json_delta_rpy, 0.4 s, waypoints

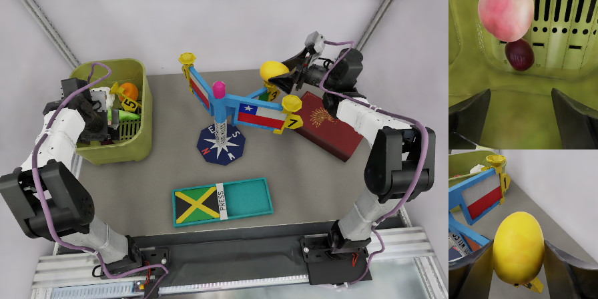R 498 -165 268, 49 87 1, 87 -49 1, 59. L 380 416 129, 36 21 -91, 8 -98 -20, 81. Camera -33 32 816, 45 -3 -89, -7 -100 -1

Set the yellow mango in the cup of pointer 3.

{"right": {"position": {"x": -0.9, "y": 1.9, "z": -0.1}, "rotation": {"roll": 0.0, "pitch": 0.0, "yaw": 0.5}, "grip": 0.21}, "left": {"rotation": {"roll": 0.0, "pitch": -0.1, "yaw": -0.1}}}
